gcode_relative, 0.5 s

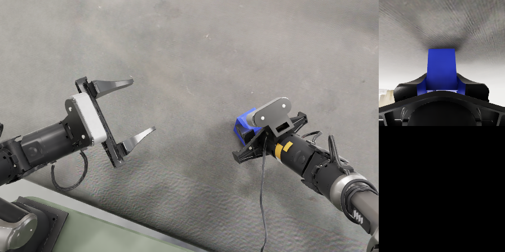R 349 -45 54, 47 61 -64, -78 62 1, 45. L 255 157 173, 77 -61 -20, 64 68 37, 86. Camera 8 -33 793, 37 13 -92, 34 -94 0

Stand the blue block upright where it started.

T1 G91 G1 X0.2 Y-0.1 Z-0.3 A-0.1 B0.1 C-0.1 S84.4
T2 G91 G1 X0.0 Y0.0 Z0.0 A0.0 B0.0 C0.0 S85.7
